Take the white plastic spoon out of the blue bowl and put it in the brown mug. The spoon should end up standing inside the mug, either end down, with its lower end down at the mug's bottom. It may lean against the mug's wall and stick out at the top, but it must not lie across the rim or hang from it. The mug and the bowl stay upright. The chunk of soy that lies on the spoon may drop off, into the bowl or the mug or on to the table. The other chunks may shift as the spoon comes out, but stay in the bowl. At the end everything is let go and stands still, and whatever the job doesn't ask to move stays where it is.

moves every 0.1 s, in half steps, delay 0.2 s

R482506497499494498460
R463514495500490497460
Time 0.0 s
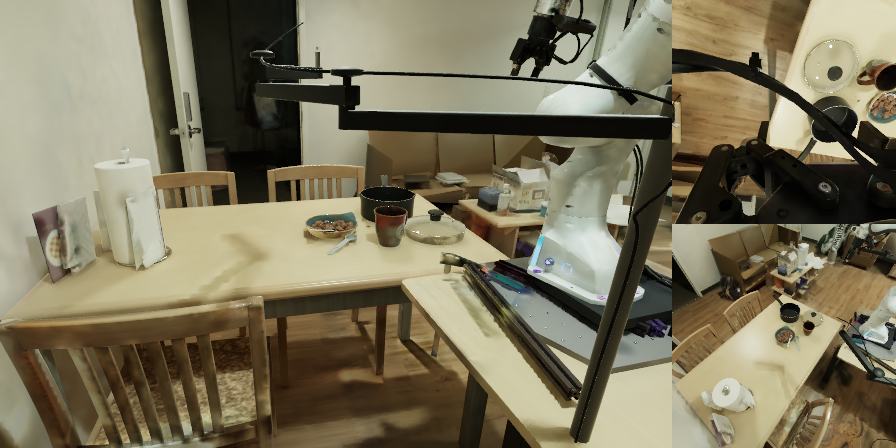C521 R637509556483597519413494452088e643446423

R427526489499478493460
R397538486499470490460
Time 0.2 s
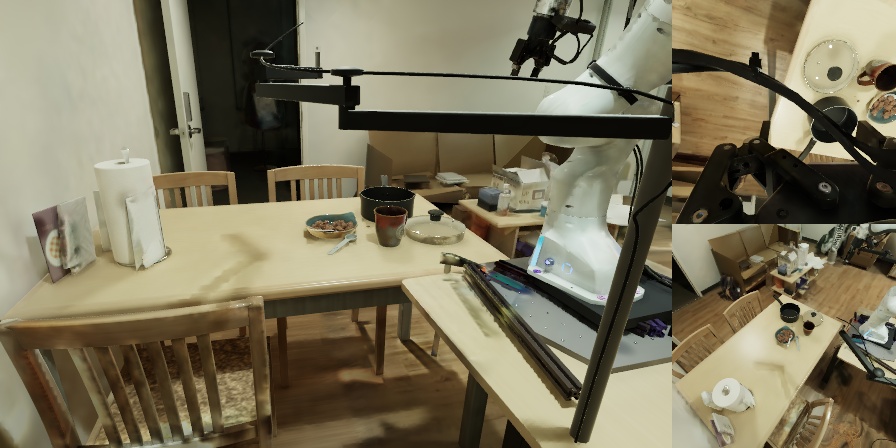C521 R636509556483597518413494451080e643446423

R367548481502460487463
R348558479502454485472
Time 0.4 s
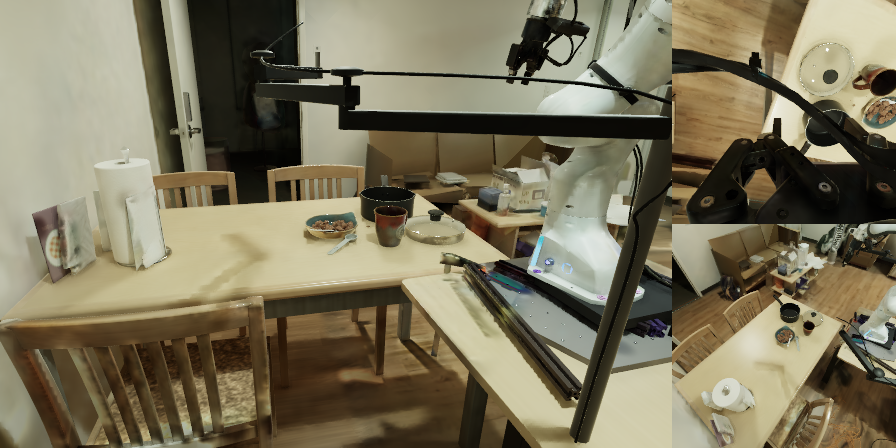C521 R631511555484597516415495447061e643446423

R341564477502450485482
R340566478502448485491
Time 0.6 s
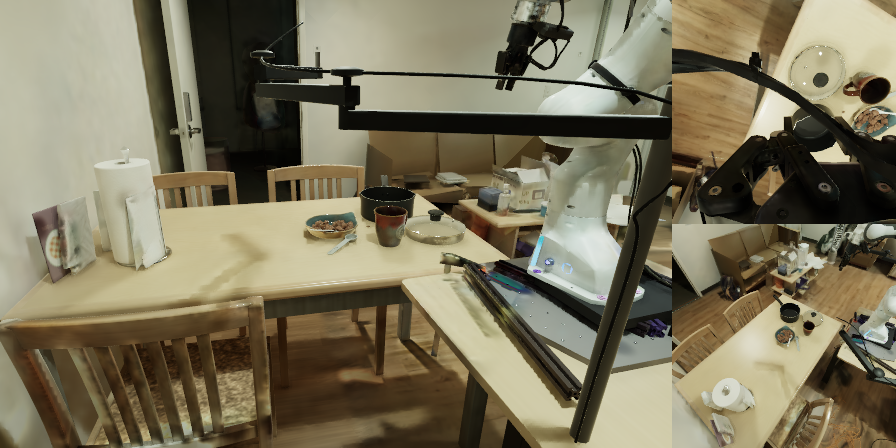C521 R620514553485598514421497439042e643446424

R343570481502448485500
R342570484501448483500
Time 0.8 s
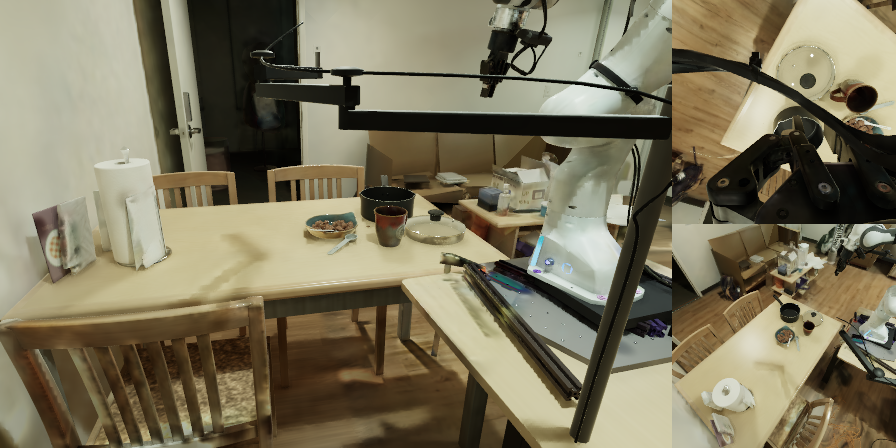C521 R607519551487598512429499429028e642445425

R342572484501448483500
R341574488501448483500
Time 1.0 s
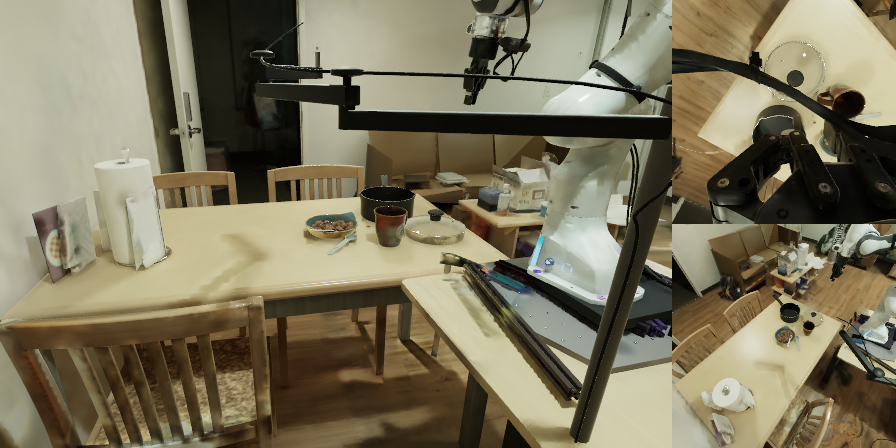C521 R594524548489599511439502421028e641444428

R341576488500448484500
R340576491500446484500
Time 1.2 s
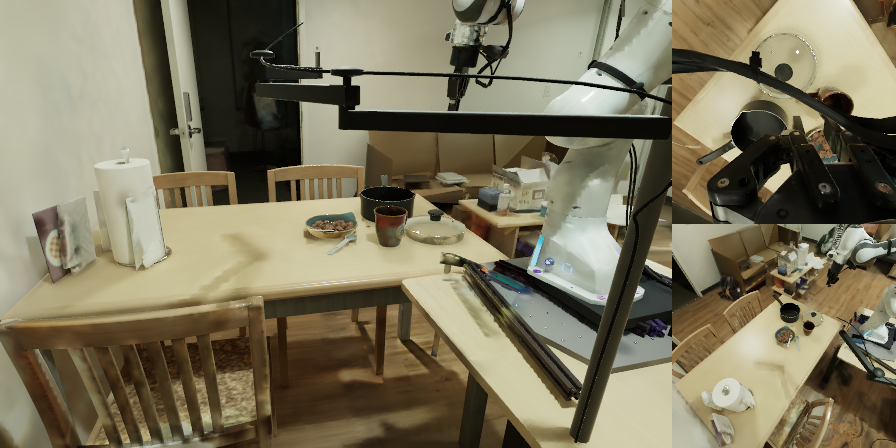C521 R582530546492599510450504413028e639443433

R339576495498446483500
R336574500500448482500
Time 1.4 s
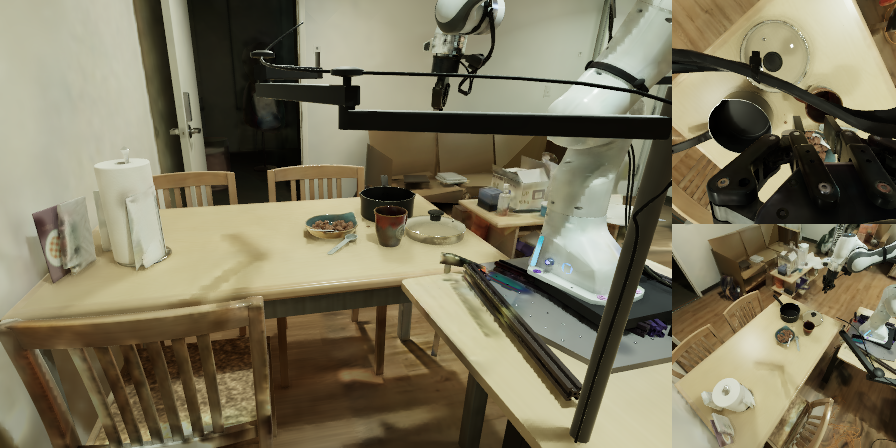C521 R570536543494599509462506408028e635442438

R335578503500448482500
R334580505501448483500
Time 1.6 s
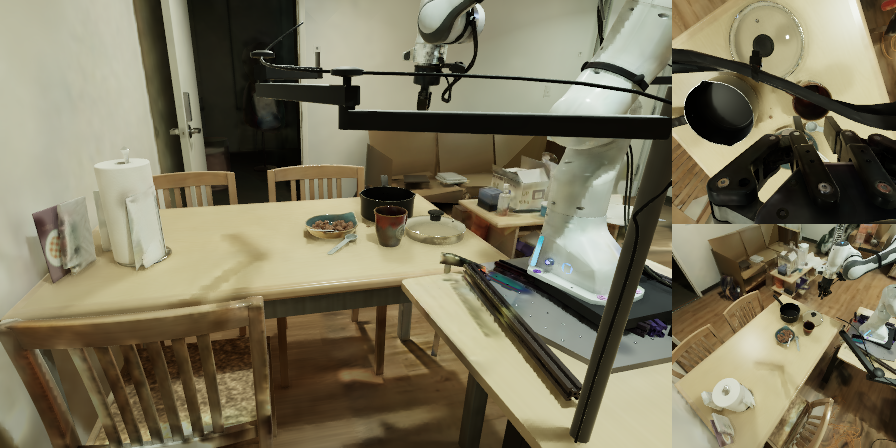C521 R558542540497600507475506403028e630441444

R332584506500446484500
R331586504498446483500
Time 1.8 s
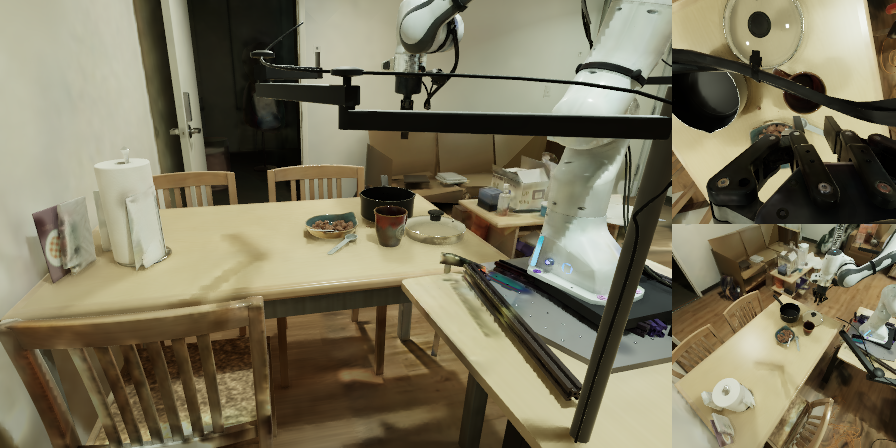C521 R546547538501600507488507401028e623442451

R331590504498448483500
R330594506500448484500
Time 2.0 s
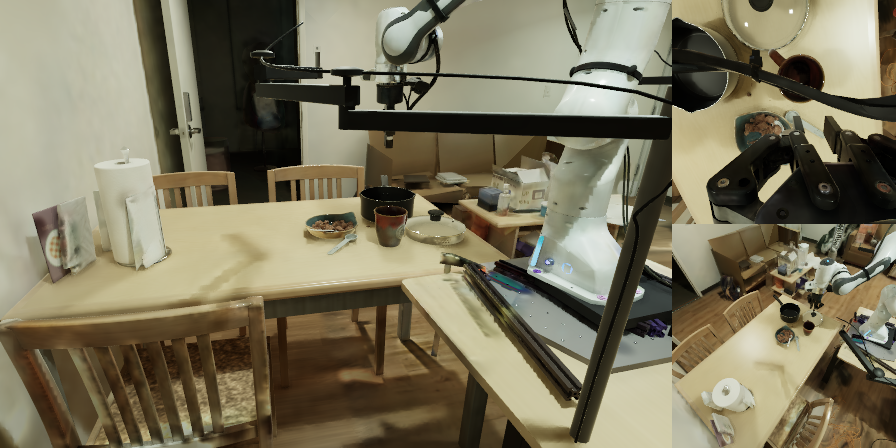C521 R535554537504600507502507400028e615443458

R330598506500448484500
R332602506498448483500
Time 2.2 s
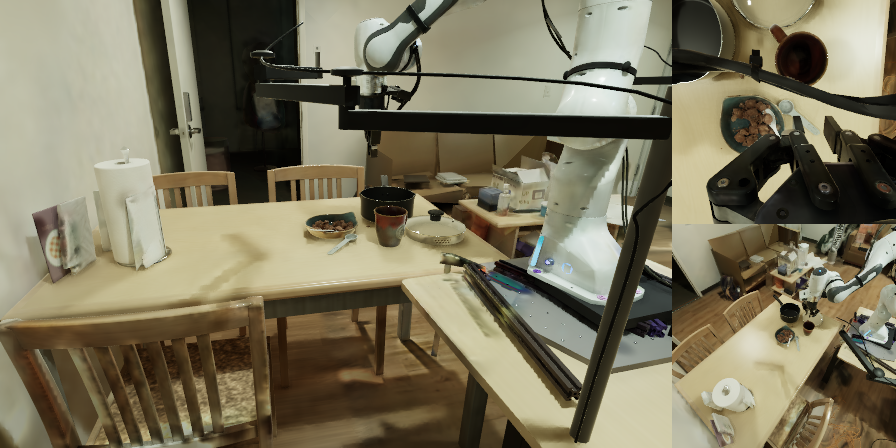C521 R523560535507600507515506401028e606446464

R334606505500448482500
R337608505498448480500
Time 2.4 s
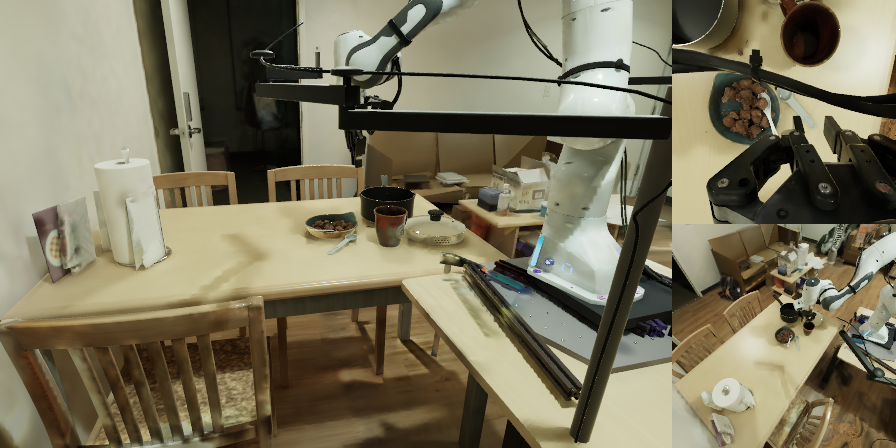C521 R511568533509599508528505404028e597451470

R349604504498456483500
R362598506500462484500
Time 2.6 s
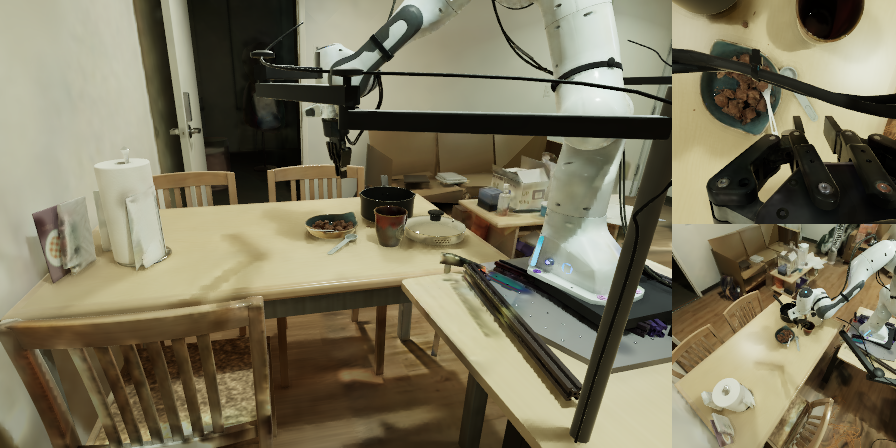C521 R500575532512599509541504409028e587458475

R383584512499476490500
R400572513500486494500
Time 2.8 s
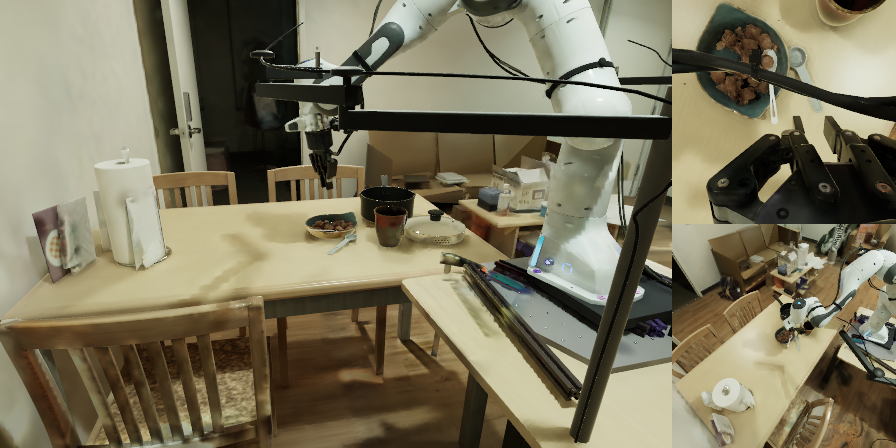C521 R490583530514598510551501414028e578466478

R420556515502494496500
R435544514
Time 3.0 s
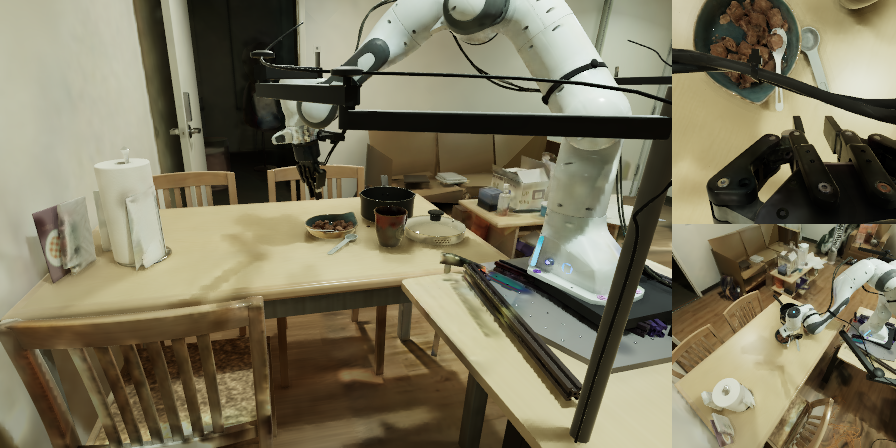C521 R482590529516598511556500417028e572474480

R451528514
R462516515
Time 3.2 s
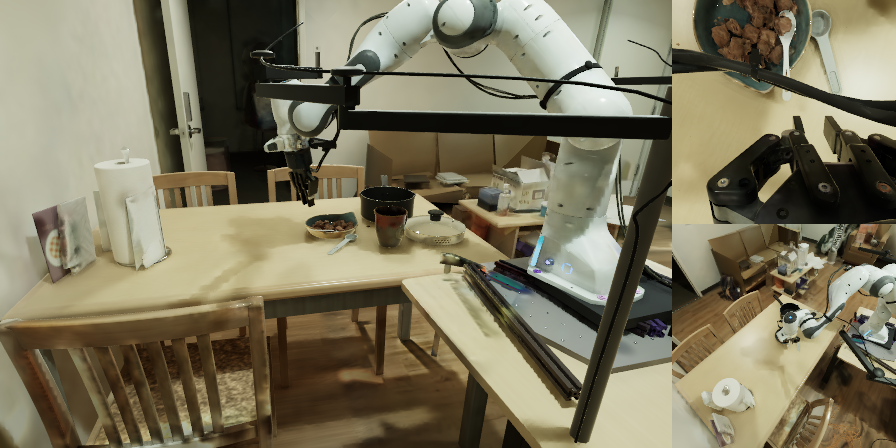C521 R477595529516598511557499418028e567480481

R475506514
R483500514
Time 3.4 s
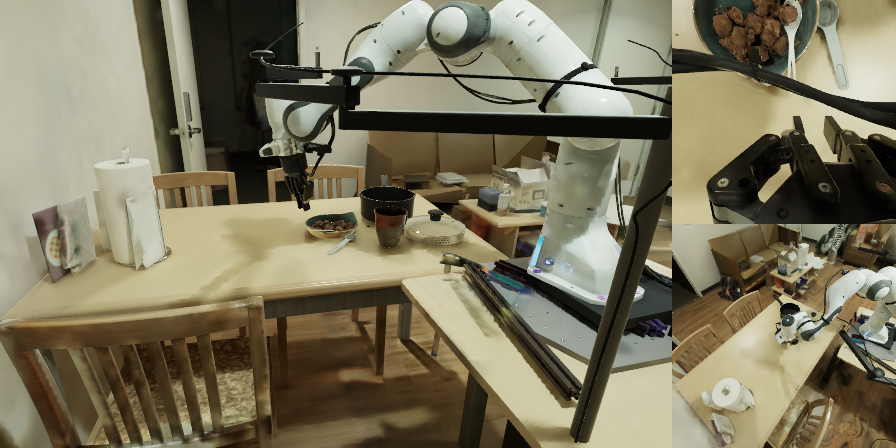C521 R474598529516598510558499418028e565484482

R489496512
R492494512
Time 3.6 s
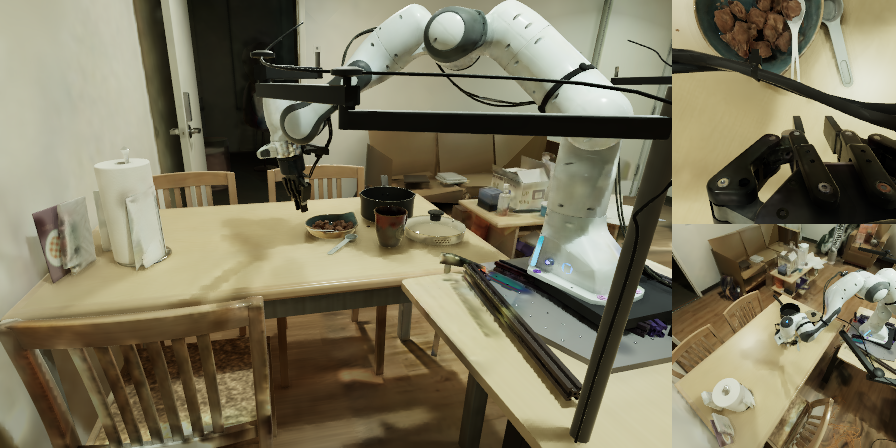C521 R472599530516598510558499418028e564486482

R494494511
R495496510
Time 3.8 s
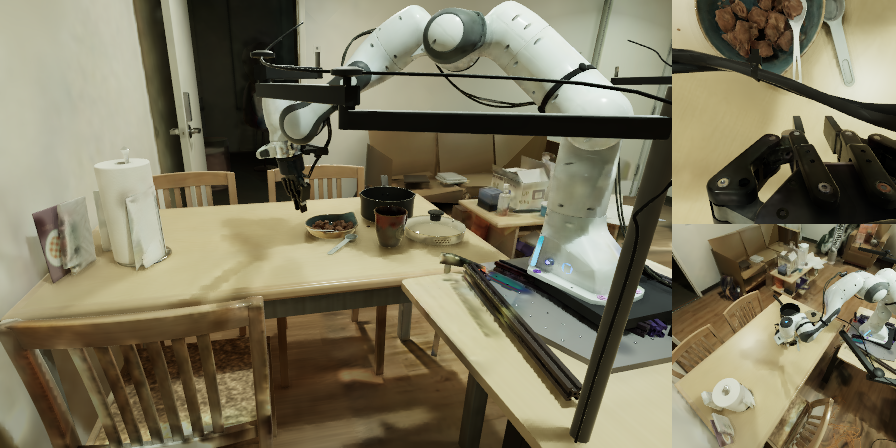C521 R472599530516598510557499418028e564486482

R495498507
R497500505
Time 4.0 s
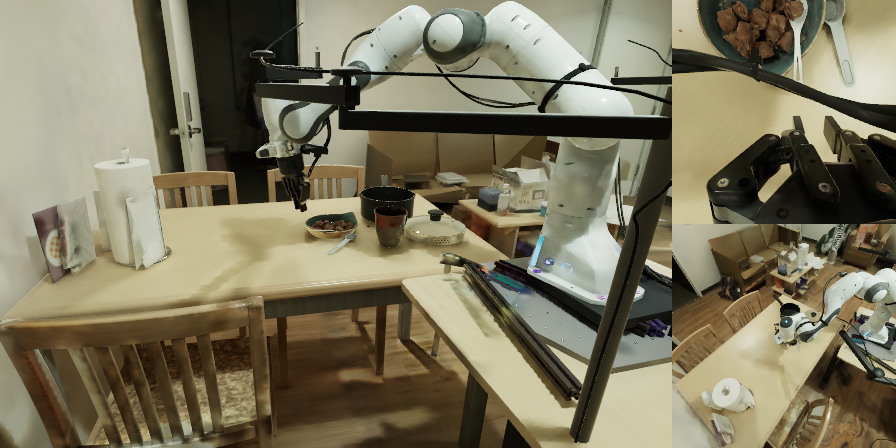C521 R472599530516598511557499418028e564487482

R498500504
hold
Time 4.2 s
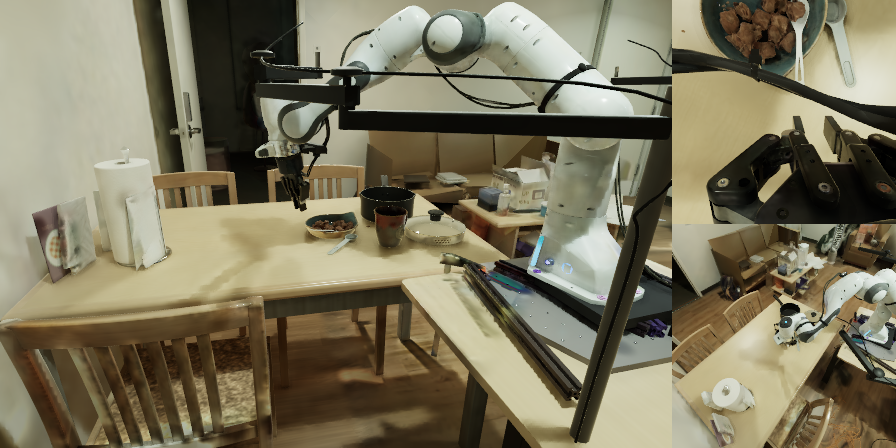C521 R471598531517598511558500418028e563487482

hold
hold
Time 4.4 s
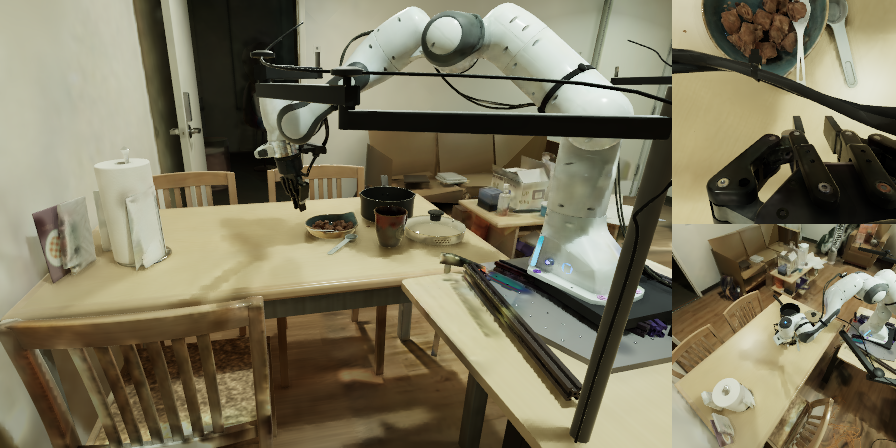C521 R471598531517598512558500418028e563488482

hold
hold
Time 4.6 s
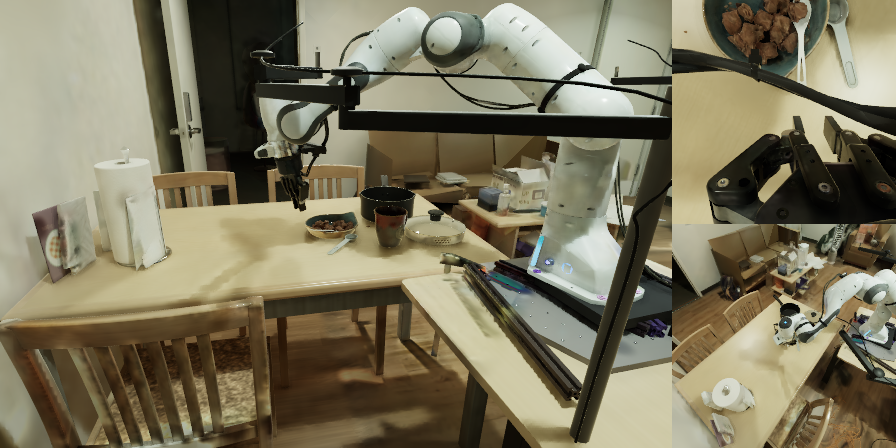C521 R471598531517598512558500418028e563488482

hold
R510510505503498497500
R519520513503498495500
R531538520506498489500
R539556527511498485500
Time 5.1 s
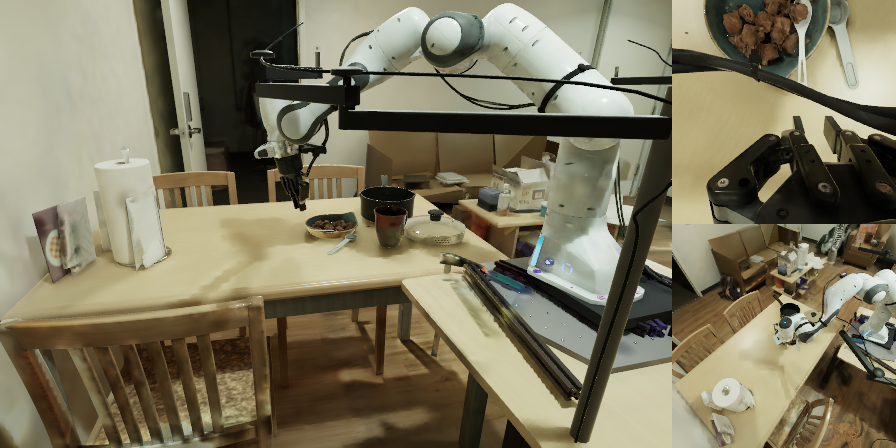C521 R472599532518598513558500419028e563488482

R539570527511498485500
R534578524511500485500
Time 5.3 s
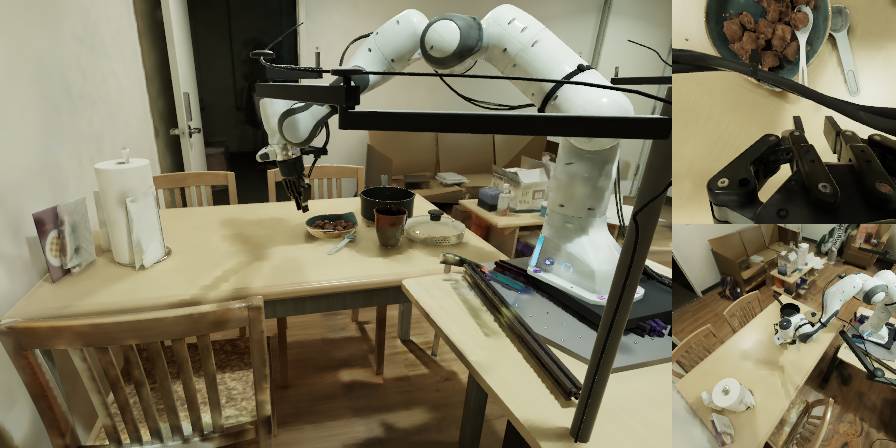C521 R474601534521597515559500419028e562489482

R522572516508502491500
R511566512506502498500
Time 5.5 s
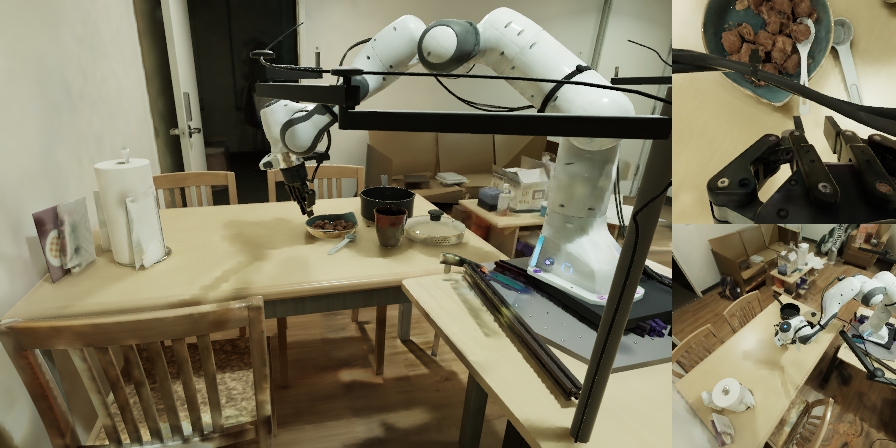C521 R478606536525595517560499420028e561492482

R499552508
R494542508503504503500
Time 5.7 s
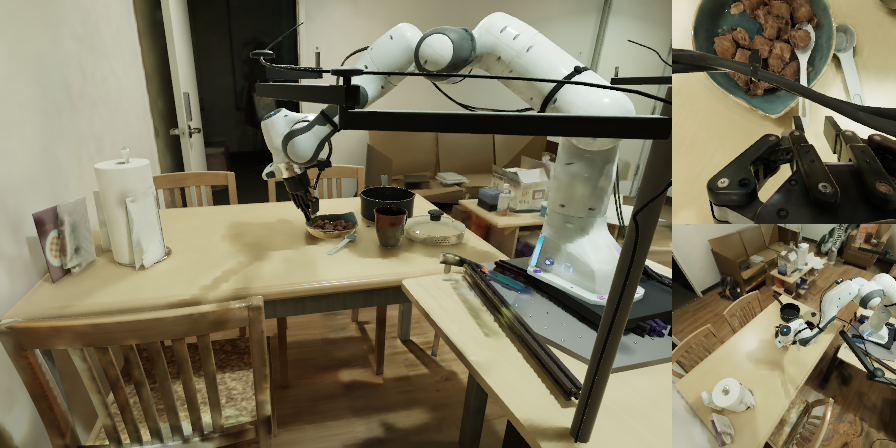C521 R480612537528594519560498420028e560495482

R490532506504504505500
R488526505504504505500
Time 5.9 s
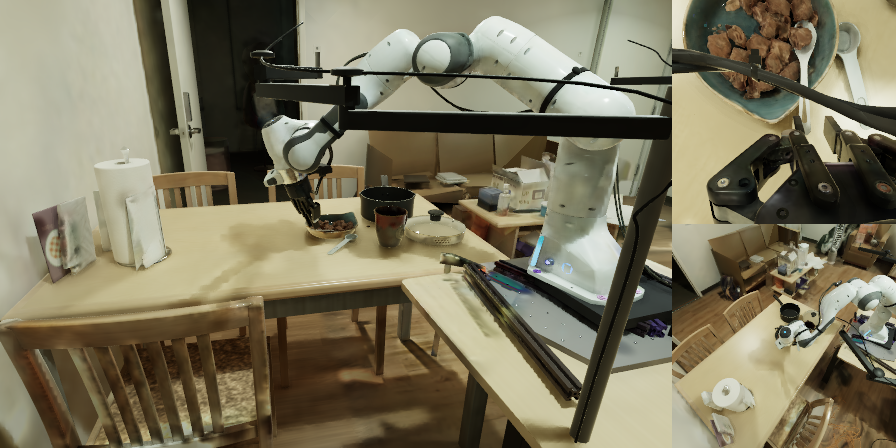C521 R481616537529594519561498420028e559497482

R489520502502504506500
R489518502502504506500
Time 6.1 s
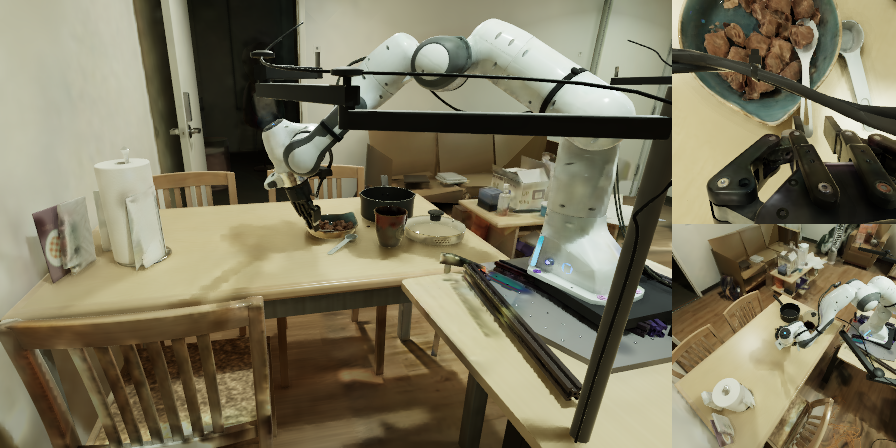C521 R481618537530594519560497420028e559498483

R490514504502504506500
R490510504502504506500
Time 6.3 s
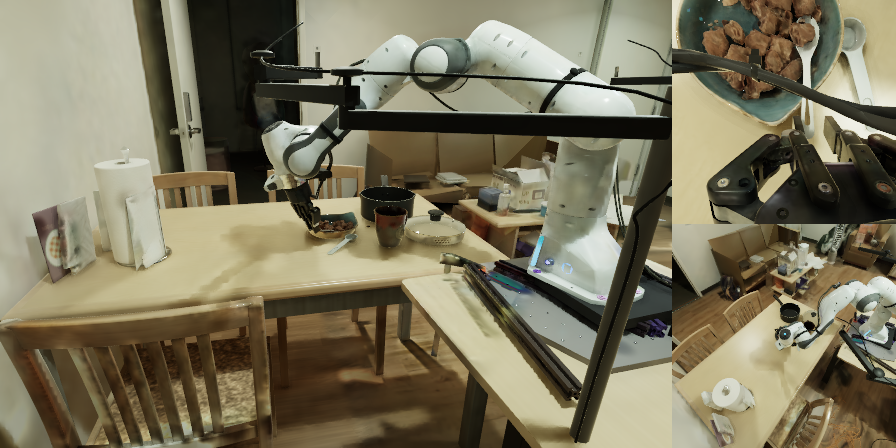C521 R481619537530593520560497420028e558499483

R490508504502504506500
R490508504502504506500
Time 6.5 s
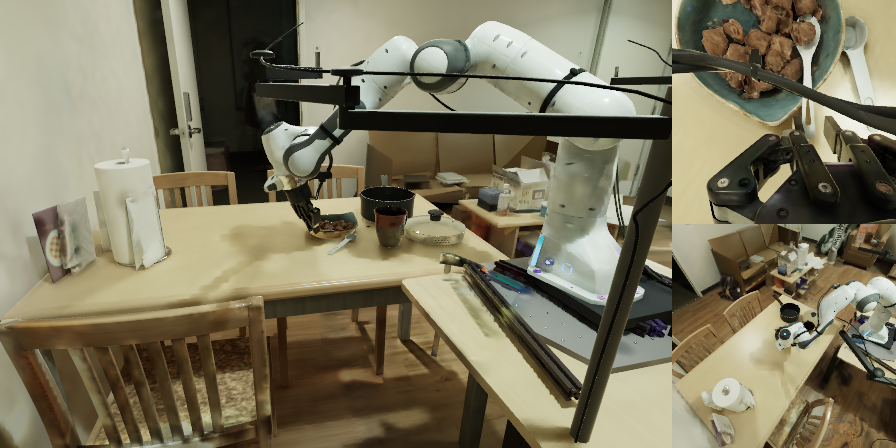C521 R481619537530593520560497420028e558500483

R493506501
R496504501
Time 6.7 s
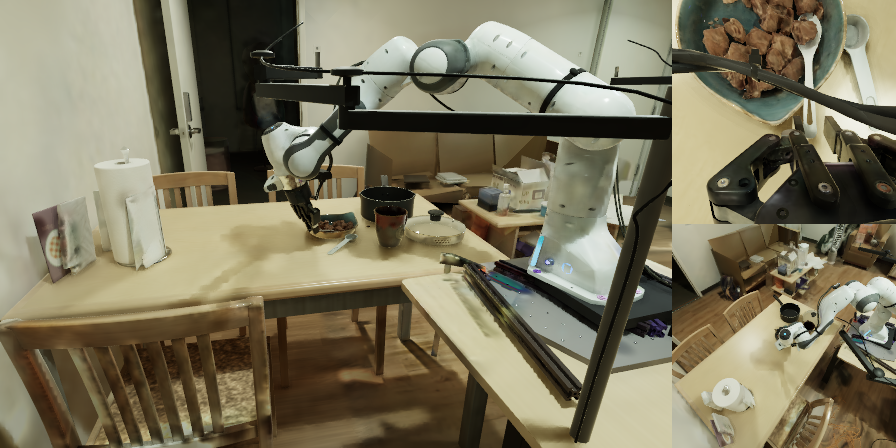C521 R481620538529594520560498420028e558500483

hold
hold
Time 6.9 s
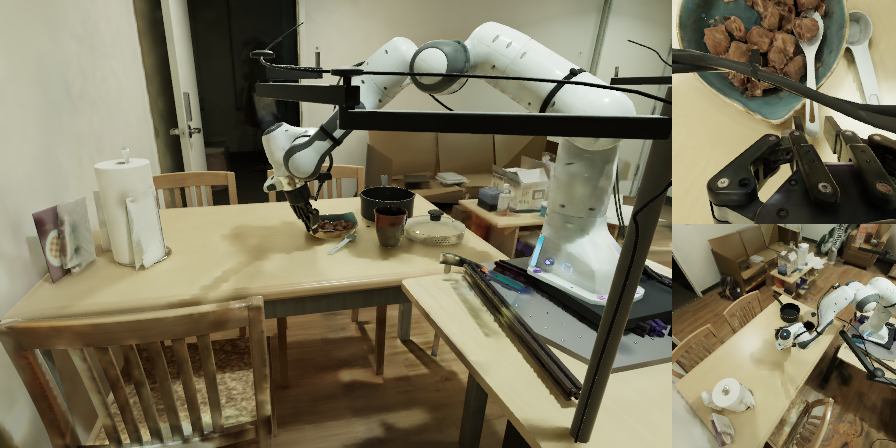C521 R480620538528594520559499420028e558500483

hold
hold
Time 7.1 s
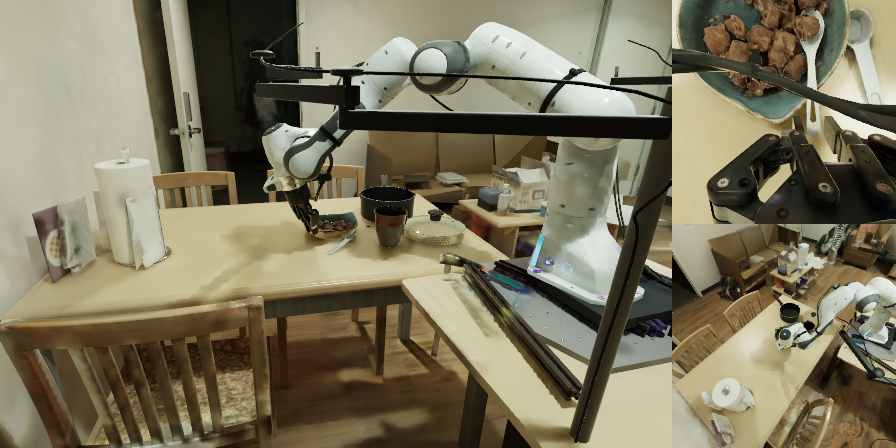C521 R480620538528594520559500419028e558500483

R502500499500500500472
R502500499500500500472
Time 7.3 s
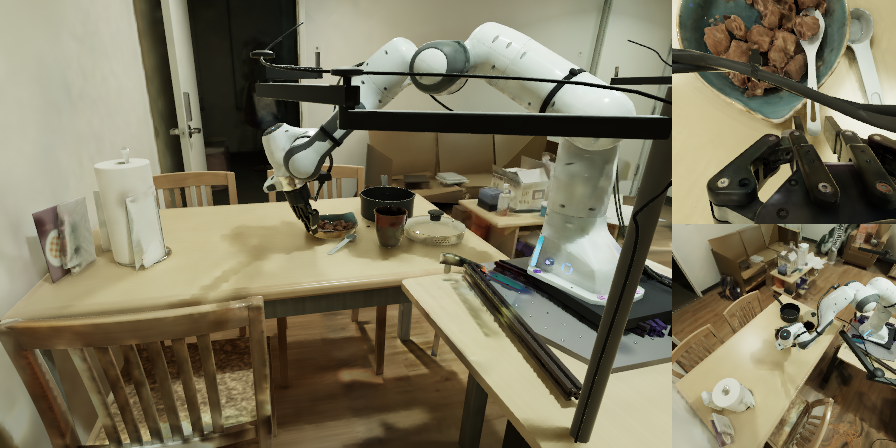C521 R480620538528594520559500419028e558500483

R502500499500500500475
R502500499500500500485
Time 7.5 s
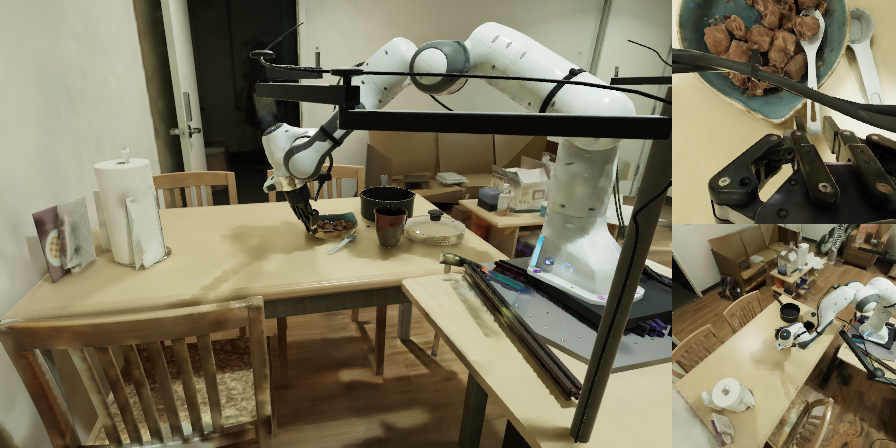C521 R480620538528594520559500419020e558500483

R502500499500500500488
R502500499500500500488
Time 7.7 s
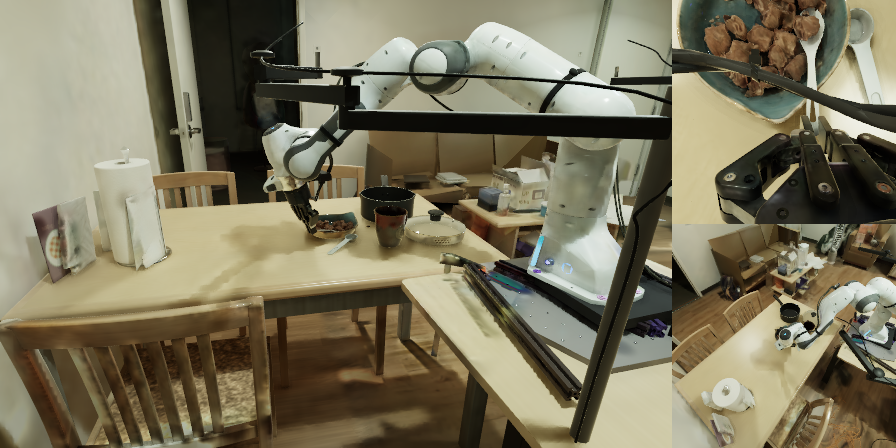C521 R480620538528594520559500419012e558500483

R502500499500500500488
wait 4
R502492499
R502484499
R497468497495500504490
R493452492494500508490
R494430490485500519490
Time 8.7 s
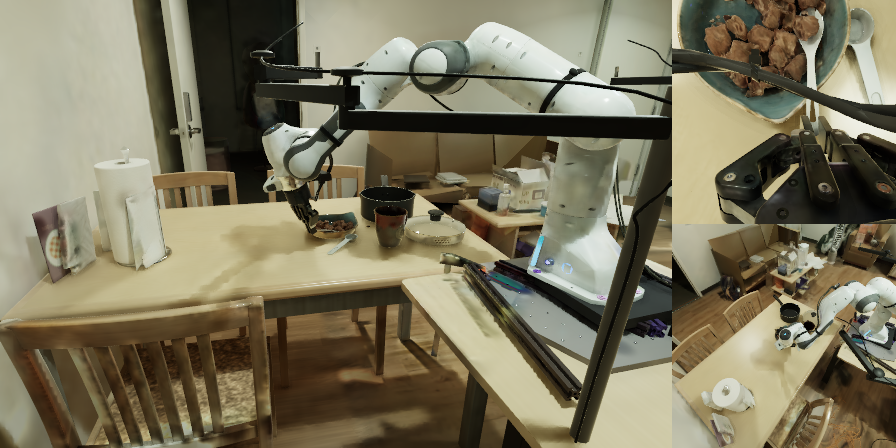C521 R479620538527594520559500419012e558500483

R497414484476500527490
R508404485464498537490
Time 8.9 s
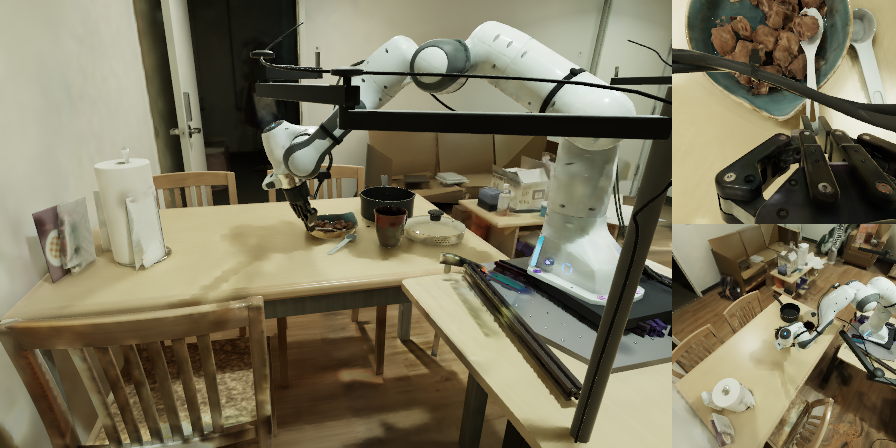C521 R478618538525595521559502419012e559499483

R518400487459498544490
R529400491457496548490
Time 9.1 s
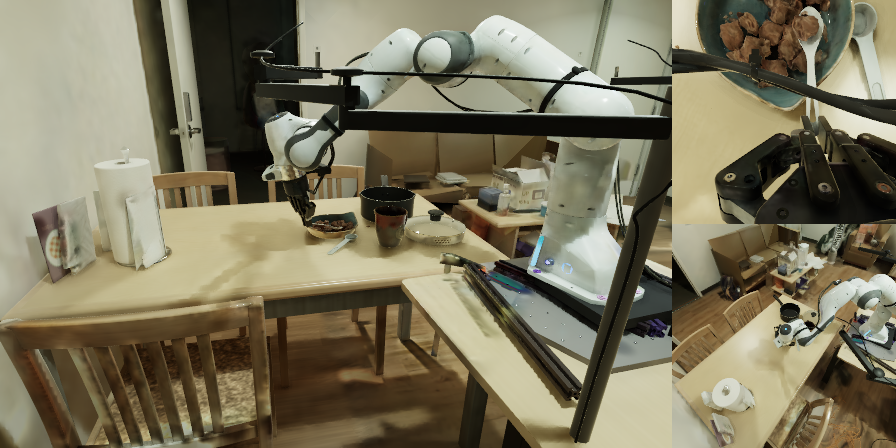C521 R476613538518597516558503419012e562494485

R539404490457496551490
R546398492458496550490
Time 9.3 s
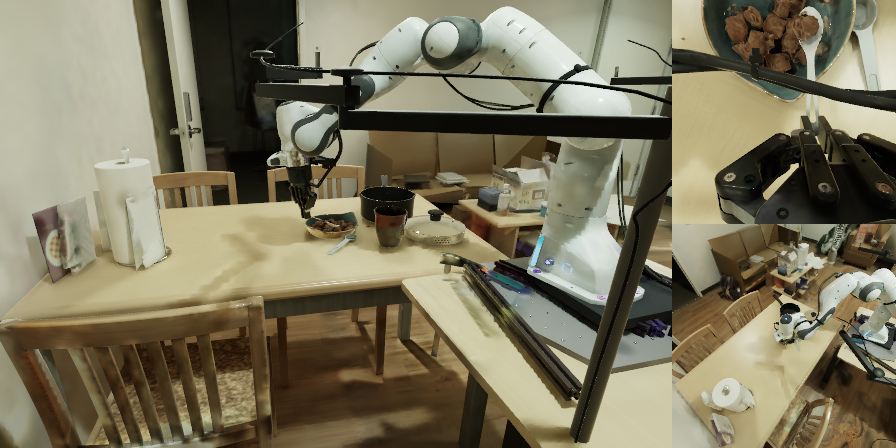C521 R475606539507600507558502418012e567488488

R550392493461494547490
R549386495469494540490
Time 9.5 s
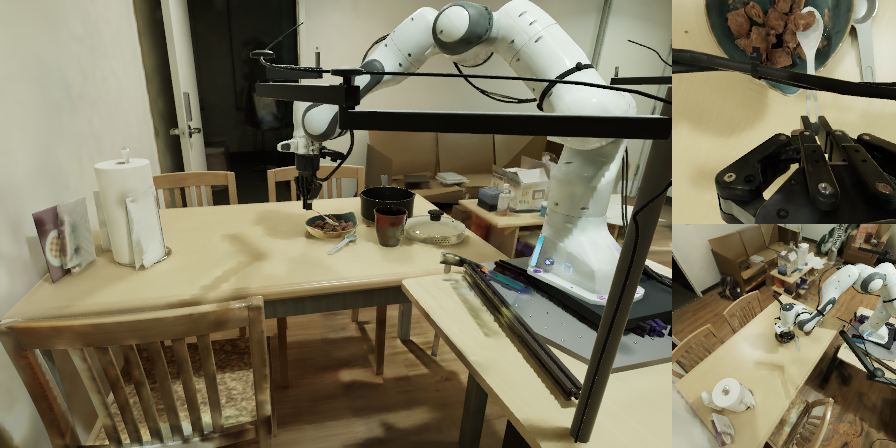C521 R476600541493600497557501418012e575481493

R544384493475494535490
R548386485481494527490
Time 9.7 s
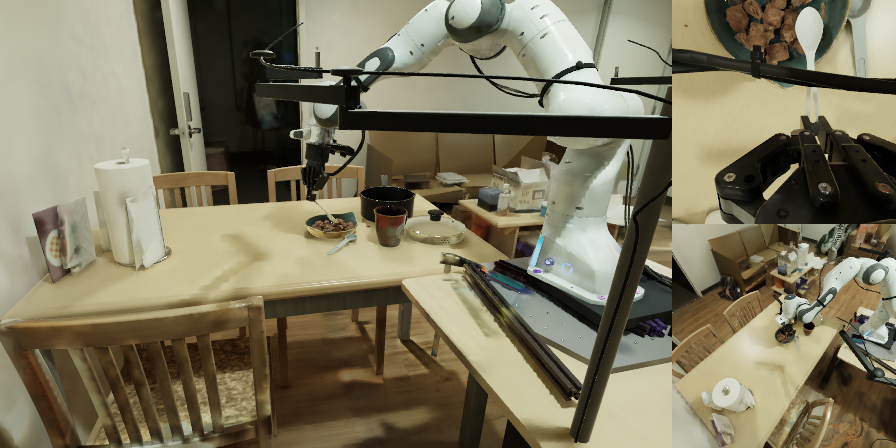C521 R479593542482597487557500418012e583476496

R552390478486494520490
R590396463488494516490
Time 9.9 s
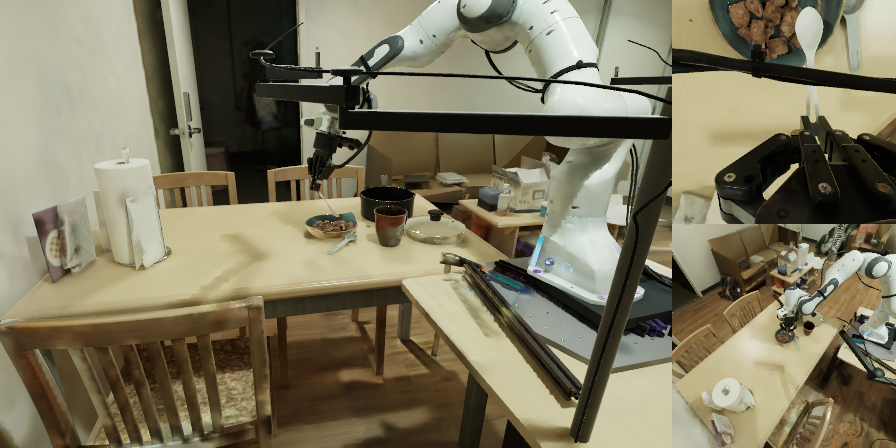C521 R482585544473594481557500418012e590472498

R626402453488494513490
R668416443489494512490
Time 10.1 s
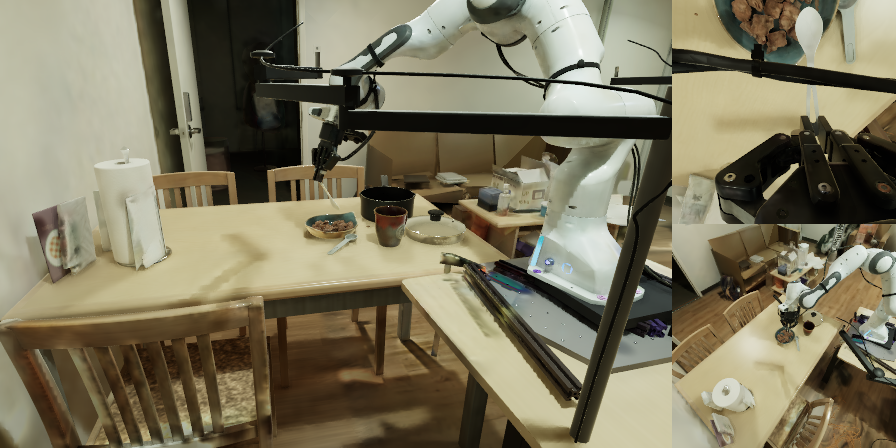C521 R484578544468592478557501418012e595468497

R698430438491494511490
R704450433492494509490
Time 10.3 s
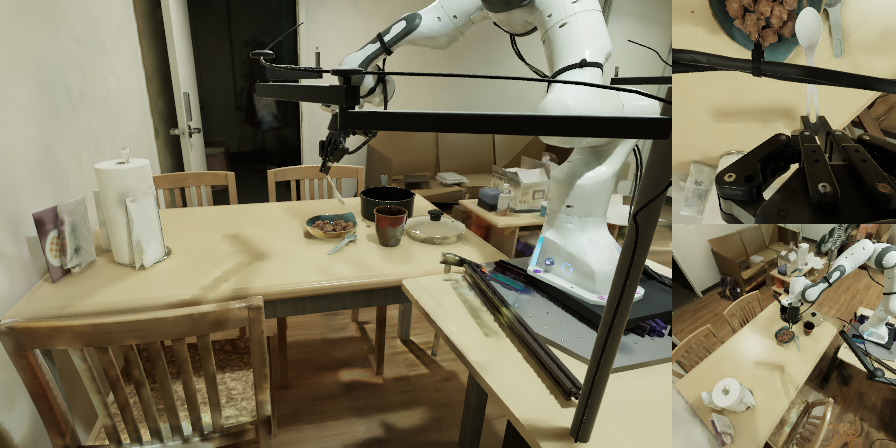C521 R491572543464590475557500418012e601462494

R700466431495494507490
R662478436497496505490
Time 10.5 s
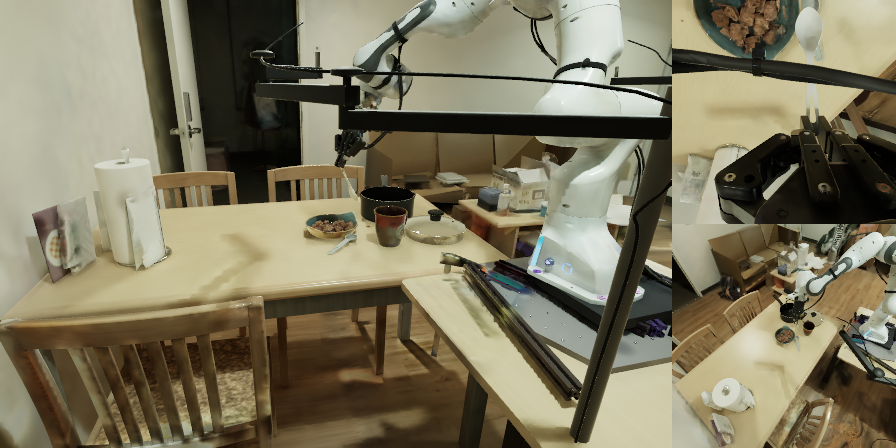C521 R504567540461588472557500418012e608455487

R623482443498496504490
R574484454
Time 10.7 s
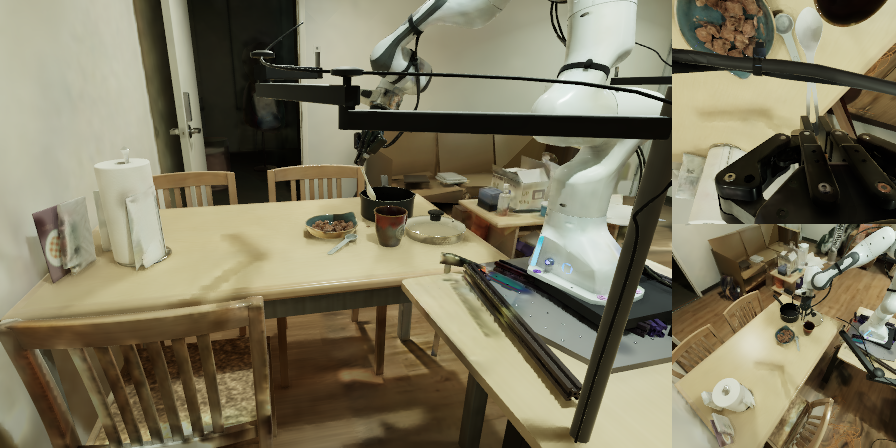C521 R518566538459586470558499418012e613450479

R538482467501494504490
R516482476501494504490
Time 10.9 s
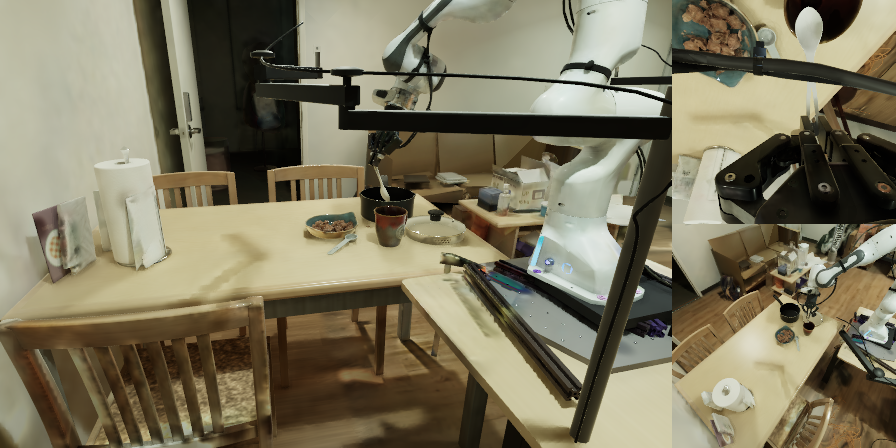C521 R527566535459586470557498418012e615447473

R508482482500496506490
R505484485500496506490
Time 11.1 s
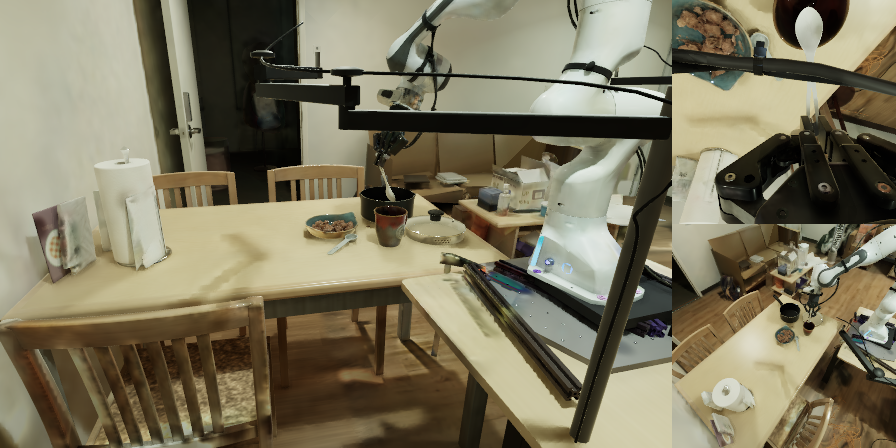C521 R530565533460587470558499418012e615446470

R504484486500496506490
R504486489
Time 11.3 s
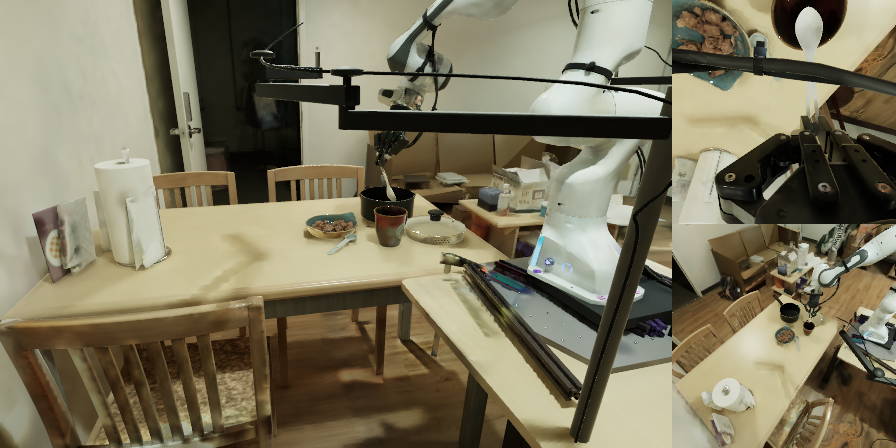C521 R530565533460586470558499418012e615446469

R503490495
R502494496
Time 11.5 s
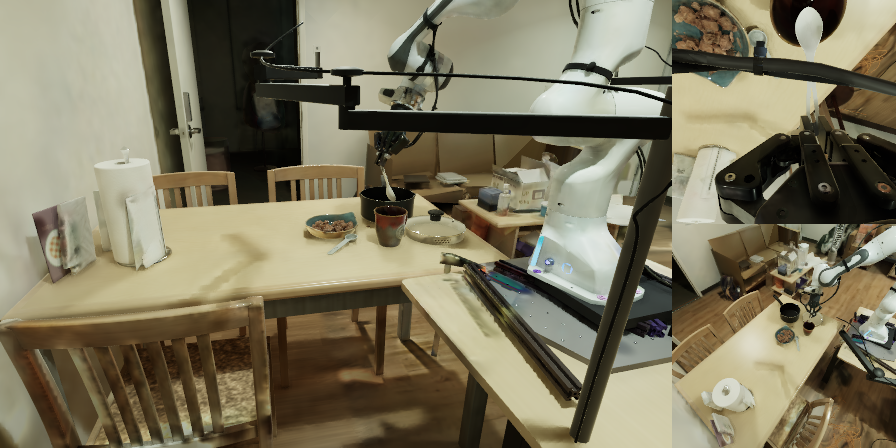C521 R530564532459586470559499419012e615445468

hold
hold
